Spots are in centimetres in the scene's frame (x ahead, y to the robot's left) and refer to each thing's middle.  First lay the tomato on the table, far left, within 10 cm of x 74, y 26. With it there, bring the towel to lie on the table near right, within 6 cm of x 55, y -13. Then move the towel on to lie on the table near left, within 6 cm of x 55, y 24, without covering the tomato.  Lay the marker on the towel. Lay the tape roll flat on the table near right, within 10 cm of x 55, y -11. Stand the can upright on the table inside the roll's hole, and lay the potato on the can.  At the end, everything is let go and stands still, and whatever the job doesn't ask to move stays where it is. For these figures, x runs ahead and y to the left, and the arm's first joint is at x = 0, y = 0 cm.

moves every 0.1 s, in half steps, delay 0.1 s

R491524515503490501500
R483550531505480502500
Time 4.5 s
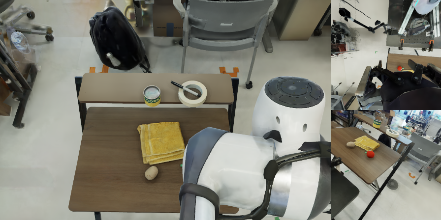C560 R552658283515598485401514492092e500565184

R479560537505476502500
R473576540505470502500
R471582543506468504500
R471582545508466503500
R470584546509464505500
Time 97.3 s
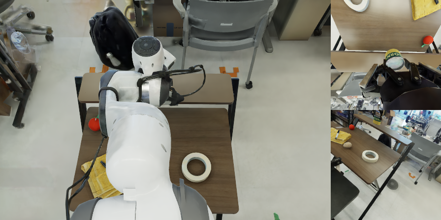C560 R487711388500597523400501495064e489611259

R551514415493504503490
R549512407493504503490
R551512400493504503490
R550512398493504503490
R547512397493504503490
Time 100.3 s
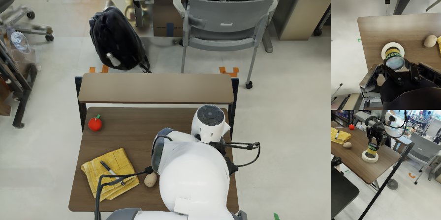C560 R528738333502600502400502504064e503594248

R491500504503502503490
R492500501
R495500498
R497500497
hold
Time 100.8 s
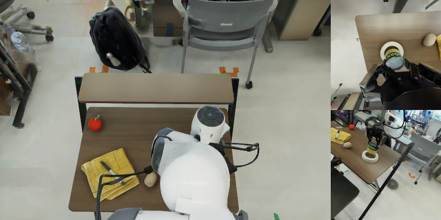C560 R527738334501600503400501505064e503595249

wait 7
R500510500
R500526500
R500534500
R501540502
R502540510504500500490
R503538516509500501490
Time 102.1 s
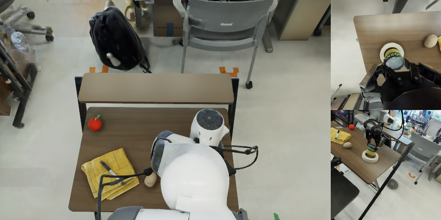C560 R527741333501600503400501505064e503596249

R502534514517500499490
R502532506523500499490
R500532496523500499490
R500530489520500500490
R500528489515500500490
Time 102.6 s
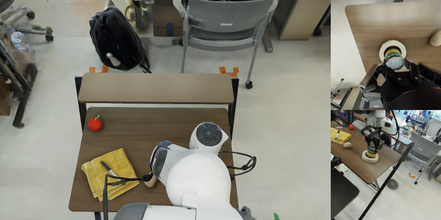C560 R527745335501599515400501505064e505598251

R501524493511500500490
R501524497509500501490
R499524498509500501490
R498522501506500499490
R500518500
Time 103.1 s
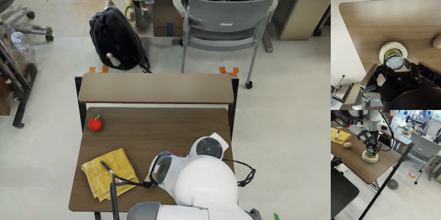C560 R527748333502597523400500505064e509599251

R499514503502500499528
R500512504500500500528
R500510504501500502528
R500512504500500500521
R500510504500500500512
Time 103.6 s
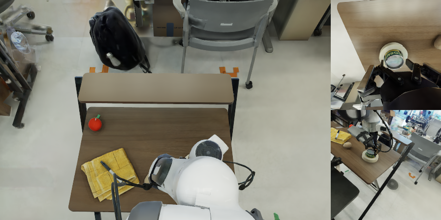C560 R527749332502597524400500506084e509599251

R500510504
R501508506
R501504506
R501502506
R500500504
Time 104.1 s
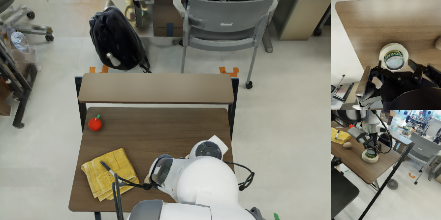C560 R527750333502597524400500506092e510600252

hold
hold
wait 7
R502464488
R500430480
R488410472498504501500
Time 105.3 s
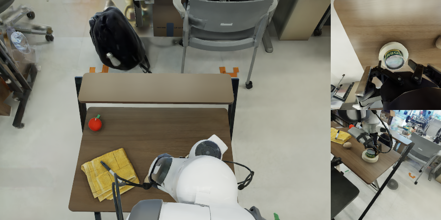C560 R527750334502597525400500506092e509600251

R475402461494510502500
R449420452489524505495
R428444448486540508495
R412466451484550509492
R404482454482554510500
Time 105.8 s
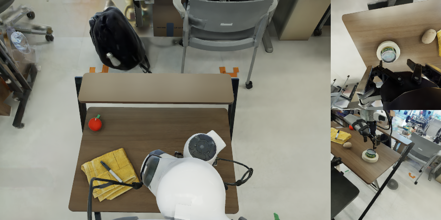C560 R521738331503597523401499516086e501591245

R405490456482556510492
R411492460482556510500
R415492460482556510492
R418490461482558508500
R422490466483556507492
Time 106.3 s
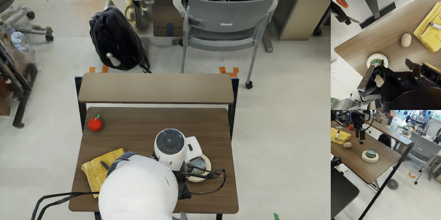C560 R502738326503599513411497546076e486589243

R429488472485552506500
R442488477487542506500
R455488480487536506500
R466490482489532505500
R472490486491528504500
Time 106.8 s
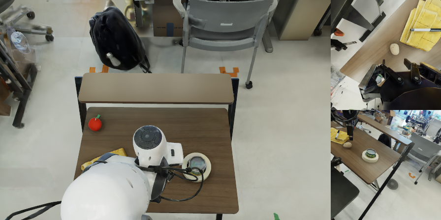C560 R489738322502600506426498567070e477589241

R477490488491524504500
R479492487493522503500
R482492488493520503500
R487492490493516503500
R487492490492514501500
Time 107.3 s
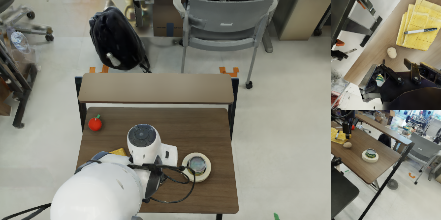C560 R484738321501600503434498575070e475589240

R485492491492516501500
R487492490494514501500
R492494491494510501500
R497494493494508501500
R501494493494508501500
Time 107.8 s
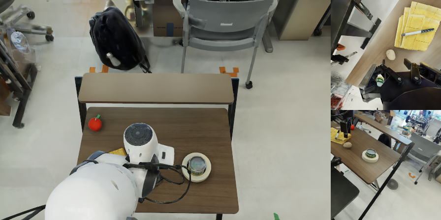C560 R482738321500600502437499578070e474589240

R504494494494508501500
R502494495496506500500
R500494496
R500496496
R500496496
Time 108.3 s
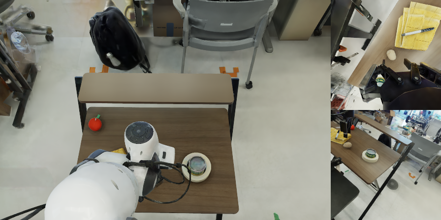C560 R482738320500600500440500580070e474589240

R501496497
R501496497
hold
hold
hold
hold
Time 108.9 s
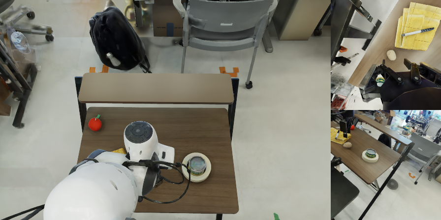C560 R482737320500600500440500580070e474589240

hold
hold
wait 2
R501532497
R502560499
R501566502
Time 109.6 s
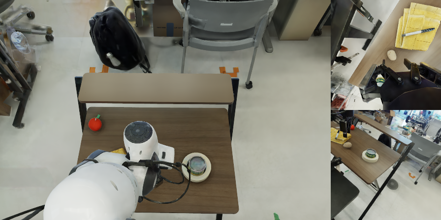C560 R482738319501600499440501580070e474589240

R499580509
R499584518
R498584525505500502500
R497580528506500504500
R497570528506500504500
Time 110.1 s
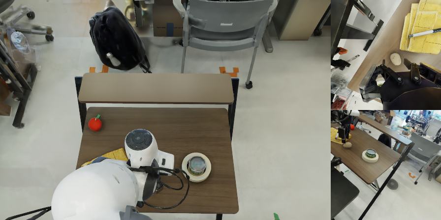C560 R482748317502600497440503580070e473594244

R497558528506498504500
R498542525506498504500
R496532526506498504500
R497524523506498504460
R496522521506498504460
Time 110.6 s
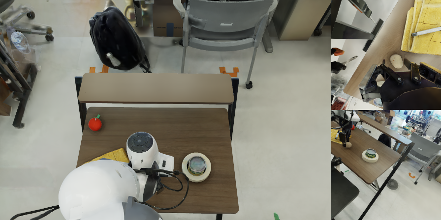C560 R483753318502600497441504580069e473598248

R495522519506498504460
R496522517506498504460
R498522516505498502460
R500518511503498501462
R501512506503498501469
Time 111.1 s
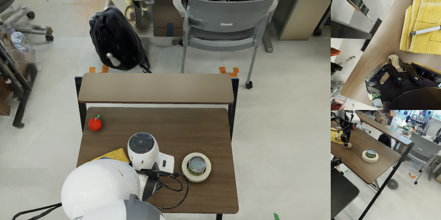C560 R482755319500600499440501580031e474600249

R500506504502500499469
R500506500500500500469
R499506498
R499506498
R499506498
R499506498
R499486498
R499468498
R499432498
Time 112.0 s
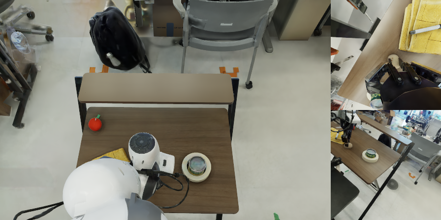C560 R482755321500600500440500580031e474600249

R500396496
R501394491
R498404479
R499432468493502499490
R501456462493502499490
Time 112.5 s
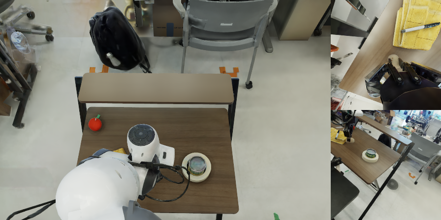C560 R482745325499600503439497579031e474595246

R504470463492502497490
R506474467492502497490
R503474471494502496490
R503472472494502496490
R501472476495504498490
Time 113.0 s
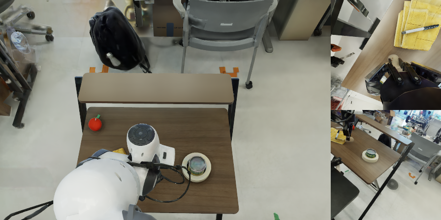C560 R482744323500600502439499579031e474593244

R499478483
R500484489
R500494496
hold
R502506504
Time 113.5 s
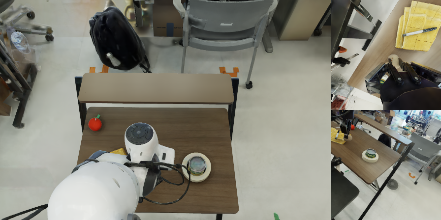C560 R482740320500600500440500580031e475590241

R501506506
R501506506
R501506506
R501506506
R501506506
R501506506
R501506506
R501506506
R501504506
R527496512
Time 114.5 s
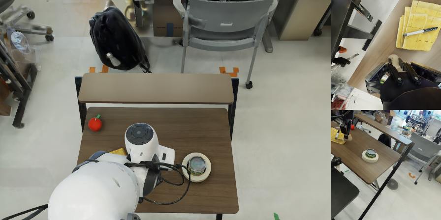C560 R482740320500600499440501580031e475590241

R556488519
R564486518
R580482520
R586482518
R583480517499494503490
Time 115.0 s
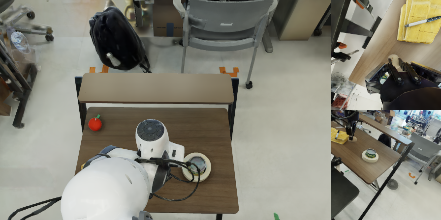C560 R491739323501600501442500581030e478591243

R588478517497494503490
R588478517497494503490
R583478517497494503490
R584478518499494503490
R584478518499494503490
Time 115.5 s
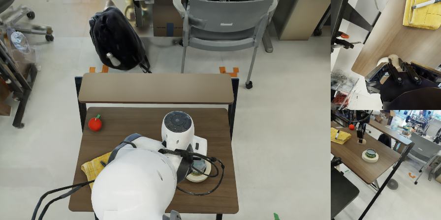C560 R508736327501600501442500581030e485591244

R580480518496494502490
R555488511496494502490
R548490510496494502490
R539494509499494503490
R538494508499494503490
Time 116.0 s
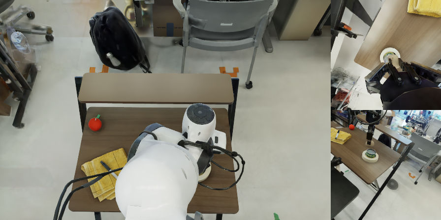C560 R521732330501600500442500581030e490591246

R537494506499494503490
R528494503497494503490
R513504501497494503490
R504510500499494503490
R499518498499494503490
